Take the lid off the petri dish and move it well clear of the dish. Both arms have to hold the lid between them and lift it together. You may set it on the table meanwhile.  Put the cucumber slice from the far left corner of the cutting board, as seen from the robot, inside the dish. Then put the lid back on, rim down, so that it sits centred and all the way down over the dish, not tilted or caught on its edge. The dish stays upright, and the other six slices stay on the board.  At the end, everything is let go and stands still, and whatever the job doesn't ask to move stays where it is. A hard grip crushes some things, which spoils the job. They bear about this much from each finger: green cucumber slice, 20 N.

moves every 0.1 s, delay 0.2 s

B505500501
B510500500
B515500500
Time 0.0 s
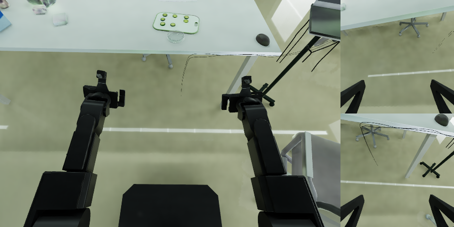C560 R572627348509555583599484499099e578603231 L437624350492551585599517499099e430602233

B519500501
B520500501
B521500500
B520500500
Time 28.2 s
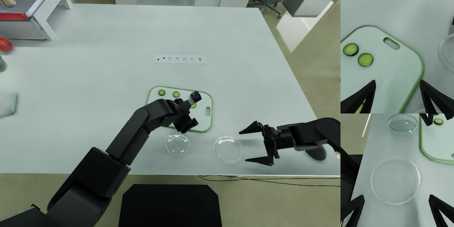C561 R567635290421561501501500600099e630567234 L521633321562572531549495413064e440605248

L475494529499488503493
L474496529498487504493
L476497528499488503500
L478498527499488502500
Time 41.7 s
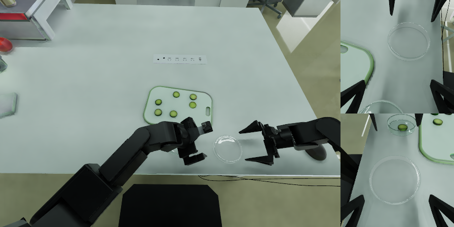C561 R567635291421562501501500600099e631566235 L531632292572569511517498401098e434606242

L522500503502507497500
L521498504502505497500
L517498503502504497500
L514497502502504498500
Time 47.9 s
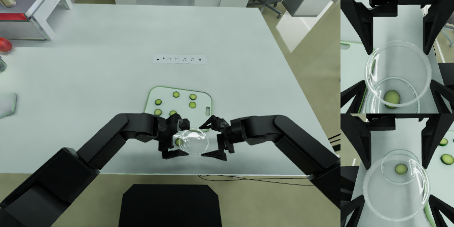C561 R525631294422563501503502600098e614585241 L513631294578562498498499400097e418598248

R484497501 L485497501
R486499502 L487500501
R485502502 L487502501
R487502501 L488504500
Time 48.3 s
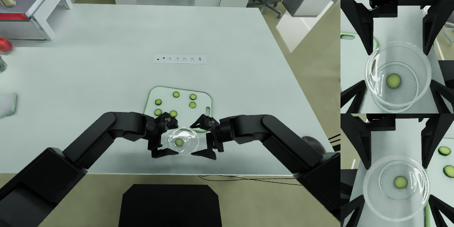C561 R518631294422562501502501600098e609588243 L506631295579561499498500400097e412596247

R489502501 L491503500
R492501500 L493502500
R494502501 L495503500
R495504500 L497505500
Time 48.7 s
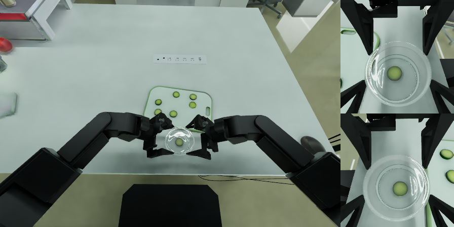C561 R515632295422562501502501600098e607590244 L503632295579561499498500400097e410595247

R496506500 L498506499
R497503499 L498504499
R498500499 L499501498
R498499500
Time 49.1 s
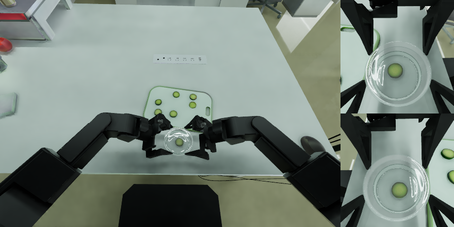C561 R514634295421562501502500600098e606590244 L502634295579561499499500400097e410595246

R498499500
R498499500
R498499500
R498498500
R498498501
R499498501
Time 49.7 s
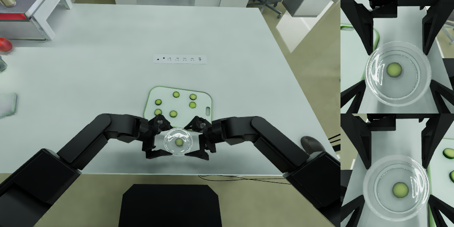C561 R514635295422562501502501600098e606590245 L502634295579561499499500400097e410595246

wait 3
R499499502 L500500502
R499500504 L500501503
R499500503 L500501503
R499499502 L501499502
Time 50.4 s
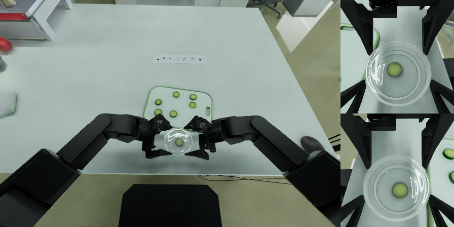C561 R514635295422562500501500600098e605590245 L502634295579561500499500400097e410595246

L501499502
hold
hold
hold
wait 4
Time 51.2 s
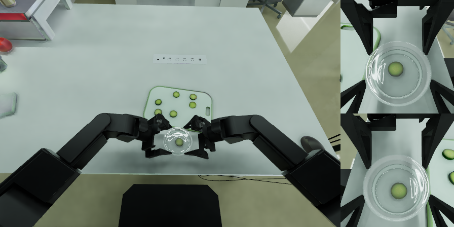C561 R514635296422562500501500600098e605590246 L502634296579561500499500400097e410595246

hold
R501502500 L502501500
R502503500 L503503500
R502505500 L502505499
R501507500 L502507499
R500509500 L501509499
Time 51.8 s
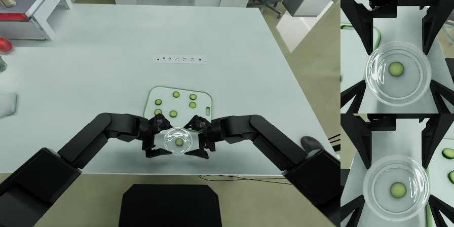C561 R514636296422562501501500600098e605590246 L502635296579561500499500400097e410595247

R499509500 L501510499
R499507499 L501508499
R499507500 L501507500
R499507501 L500507501
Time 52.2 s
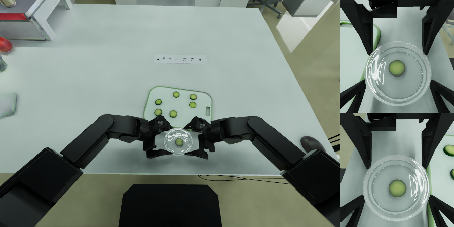C561 R515639296422562500501500600098e604591246 L502638296579561500499500400097e411596247

R499507501 L500507501
R499504501 L500504501
hold
hold
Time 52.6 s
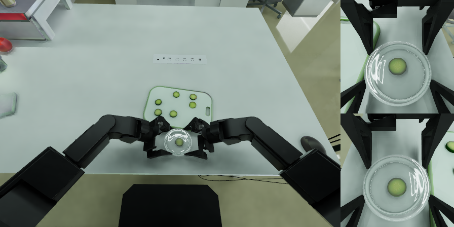C561 R515641297421562501501500600098e604591246 L502640297579561499499500400097e412596247

hold
hold
R499500499500500500514 L501501499500500501514
hold
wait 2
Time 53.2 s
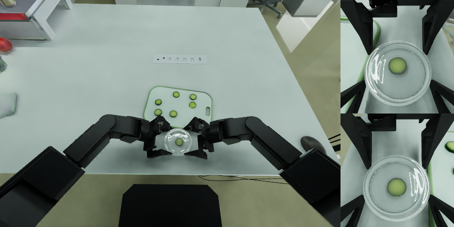C561 R514641297421562501501500600099e604591247 L503641297579561499499500400099e412596248

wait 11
R505501499 L495500500
R509501500 L491500500
R516498500 L483498501
R523497501 L476497502
R530487502 L470486503
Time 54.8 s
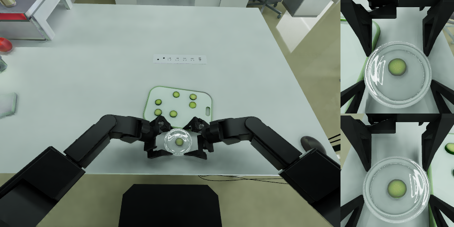C561 R515640296420561500500500600099e605590246 L502641296579561499498500400099e410595247

R529474503 L470474503
R523470504 L475472503
R518474502 L480476501
R510484502 L489486501
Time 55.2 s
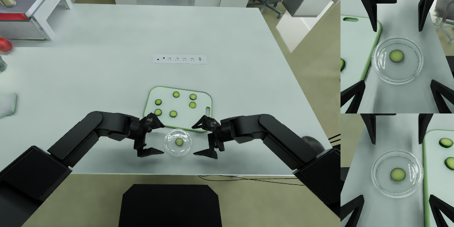C561 R524634296421562500501501600099e611586245 L493633297579561499499499400099e405592246

R505491502 L493494501
R503496502 L495498501
R503495502 L495497501
R503496502 L495498502
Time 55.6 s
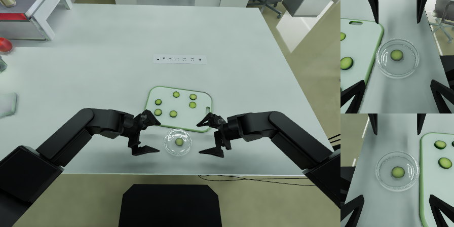C561 R526631296421562500501501600099e614584244 L491630297579561499499500400099e402590246

R503496502 L495498502
R503497501 L495499501
R502498501 L496499501
L499499500
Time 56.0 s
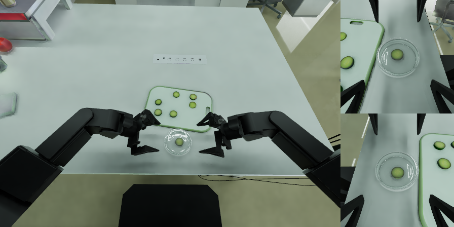C561 R527630296421562500501500600099e614584244 L490630297579562499499500400099e401590246

hold
hold
hold
hold
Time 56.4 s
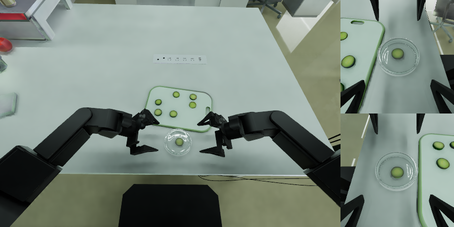C561 R527630296421562501501500600099e614584244 L490630297579562499499500400099e401590246

hold
hold
hold
hold
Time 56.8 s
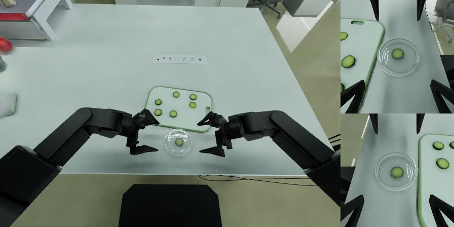C561 R527630296421562501501500600099e614584244 L490630297579561500499500400099e401590246

hold
hold
hold
hold
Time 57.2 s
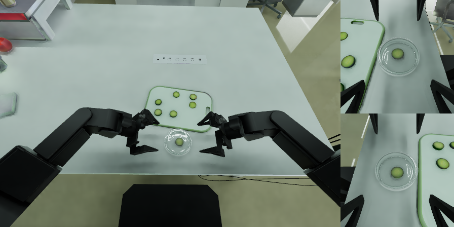C561 R527630296421562501501500600099e614584244 L490630297579561499499500400099e401590246

hold
hold
hold
hold
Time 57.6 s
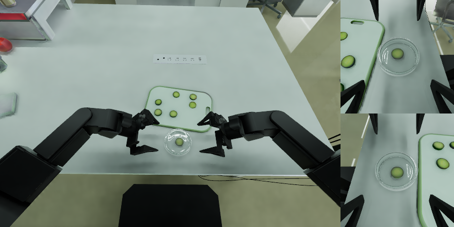C561 R527630296421562501501500600099e614584244 L490630297579561499499500400099e401590245

done
